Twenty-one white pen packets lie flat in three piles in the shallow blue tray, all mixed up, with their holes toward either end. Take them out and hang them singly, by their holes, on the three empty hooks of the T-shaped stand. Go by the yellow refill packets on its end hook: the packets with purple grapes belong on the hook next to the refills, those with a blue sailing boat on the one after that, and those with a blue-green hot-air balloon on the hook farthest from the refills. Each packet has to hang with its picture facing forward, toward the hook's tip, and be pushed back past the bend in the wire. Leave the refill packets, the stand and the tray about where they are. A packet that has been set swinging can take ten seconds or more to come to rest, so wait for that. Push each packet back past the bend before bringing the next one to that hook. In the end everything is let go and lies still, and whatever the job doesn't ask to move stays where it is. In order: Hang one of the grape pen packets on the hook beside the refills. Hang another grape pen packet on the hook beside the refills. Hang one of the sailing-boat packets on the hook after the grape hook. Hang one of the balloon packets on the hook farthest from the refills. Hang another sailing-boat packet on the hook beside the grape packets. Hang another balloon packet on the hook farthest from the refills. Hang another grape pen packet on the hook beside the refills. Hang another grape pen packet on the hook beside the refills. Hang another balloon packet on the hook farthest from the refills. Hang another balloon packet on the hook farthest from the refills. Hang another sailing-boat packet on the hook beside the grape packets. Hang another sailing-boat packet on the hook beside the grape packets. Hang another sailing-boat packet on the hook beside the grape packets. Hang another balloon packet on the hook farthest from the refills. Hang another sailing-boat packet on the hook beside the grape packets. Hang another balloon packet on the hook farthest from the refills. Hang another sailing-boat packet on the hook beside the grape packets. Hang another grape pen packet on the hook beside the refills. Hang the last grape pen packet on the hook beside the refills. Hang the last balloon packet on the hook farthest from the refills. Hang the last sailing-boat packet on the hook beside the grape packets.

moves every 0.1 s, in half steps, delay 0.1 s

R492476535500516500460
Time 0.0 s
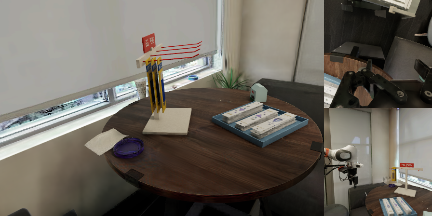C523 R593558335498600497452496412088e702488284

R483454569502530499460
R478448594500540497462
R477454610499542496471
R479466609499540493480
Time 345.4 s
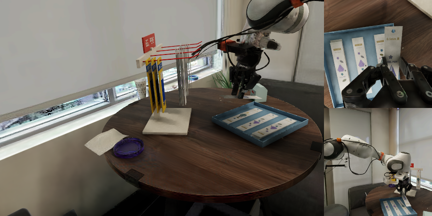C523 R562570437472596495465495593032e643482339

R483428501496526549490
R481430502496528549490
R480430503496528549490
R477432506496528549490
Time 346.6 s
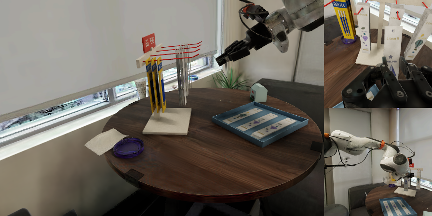C523 R545538442412548508507496600032e652478333

R488498504495516519490
R495502504497512512490
R494504505497510510490
R492506506499510508490
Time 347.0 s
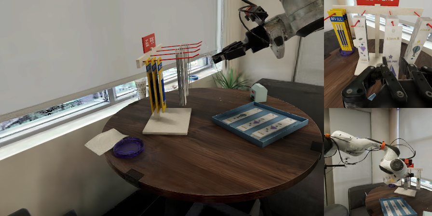C523 R542536443408538513514499599032e651478332

R488506507499510508490
R489510506498510504490
R494514505498508501490
R498514504499506498490
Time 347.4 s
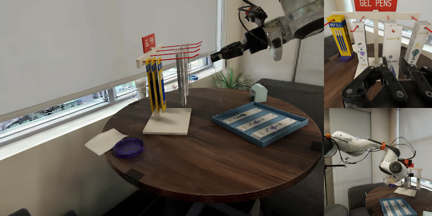C523 R540535443407533515516501599032e651478333

R501514504
R504514505
R504514505
R502512503
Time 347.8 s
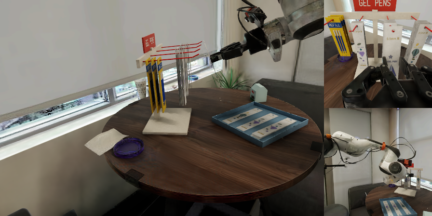C523 R540536443407533516517501599032e651478333

R500508500
hold
hold
hold
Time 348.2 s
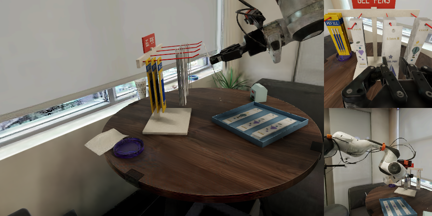C523 R540537443407534517518501598032e650478333

R504498502
hold
hold
hold
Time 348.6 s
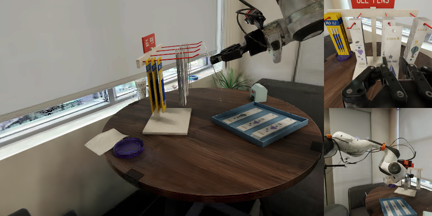C523 R540537444408534517519501598032e650478333

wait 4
R494498502
R488498504
R488498504
R488498504
R491498507
R492498509
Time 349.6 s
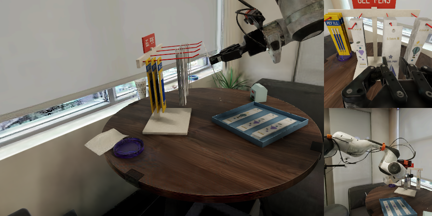C523 R539537443407534517518501598032e650478333

R492498509
R492498509
R492498509
R492498509
R492500506
R495500504
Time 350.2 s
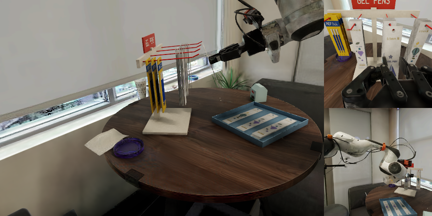C523 R539537444407534517518500598032e650478333

hold
hold
R499498498
hold
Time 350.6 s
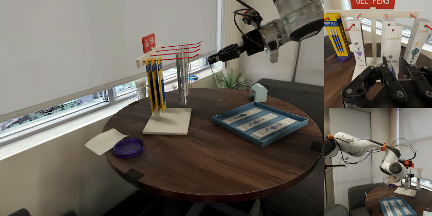C523 R538537444407534517518500598032e649478334

R496498498
R496500498
R494500499
R493502501
R491504502
R491506502
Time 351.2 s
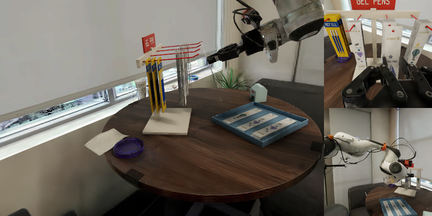C523 R537537444407534517518501598032e649478334

R490506503
R492504503
R495504504
R497502502
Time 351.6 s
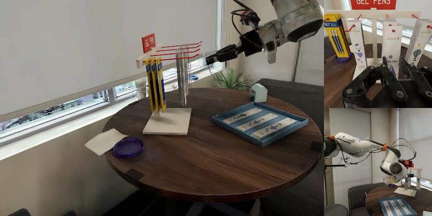C523 R536537444407533517518501598032e648479334

hold
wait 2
R492504503501502502490
R484508505
R473512508503500513490
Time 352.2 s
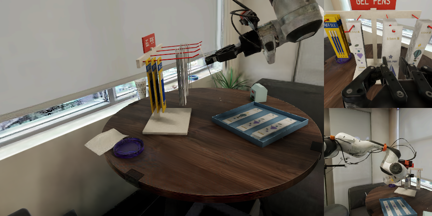C523 R536537444407533517518502598032e648479335

R465516510507500522490
R456514512509500531490
R452510510510498533490
R457506511511496530490
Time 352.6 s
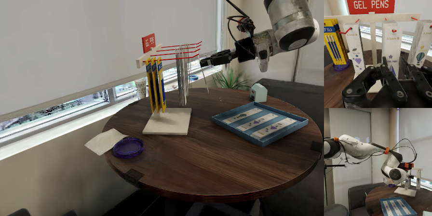C523 R530539445405523519521503598032e645481337

R472500510510496523490
R477498510509496518490
R482496506510496515490
R482496506510496515490
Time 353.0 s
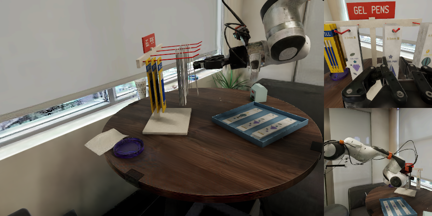C523 R525540446403511520520503598032e641483341

R484496505508496514490
R485496507508496514490
R485496507507496515490
R488496507508498514490
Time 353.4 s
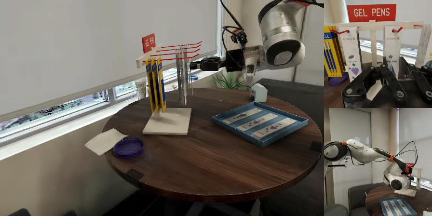C523 R521540447402505520520503598032e639484343

R494496505509498511490
R500496503508498507490
R504496502507496505490
R506496501505496503490
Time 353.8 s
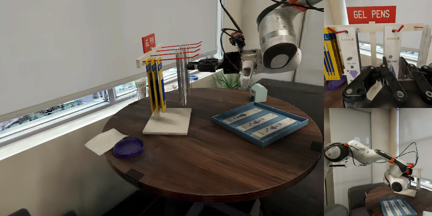C523 R520541447402502520520503598032e638486344

R506496501505496503490
R506496501
R504498499
hold
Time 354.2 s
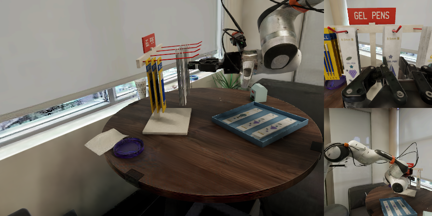C523 R520540448402500519519501598032e638486345

hold
hold
hold
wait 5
R500502497500500500515
